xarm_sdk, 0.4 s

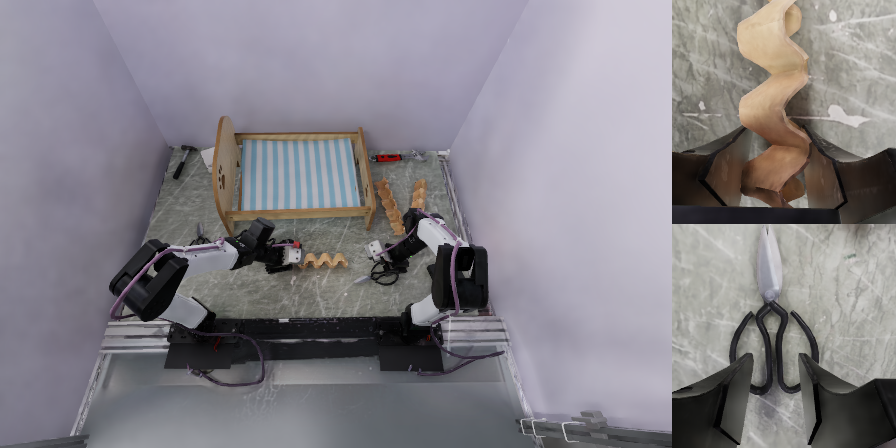R 196 -237 42, -18 55 -82, 95 30 0, 39. L 218 75 23, 14 -71 -69, -98 -1 -18, 42. Camera -193 -20 974, 51 -5 -86, 0 -100 6
right.set_servo_cartesian([196.5, -237.3, 41.8, -179.8, -35.4, 107.2])
right.set_gripper_position(383)
left.set_servo_cartesian([218.0, 74.7, 22.9, -165.2, -44.1, -99.8])
left.set_gripper_position(416)

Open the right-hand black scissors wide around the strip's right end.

right.set_servo_cartesian([194.6, -239.1, 20.9, -179.2, -34.9, 107.8])
right.set_gripper_position(375)
left.set_servo_cartesian([216.9, 77.5, 20.1, -166.1, -42.8, -98.6])
left.set_gripper_position(395)
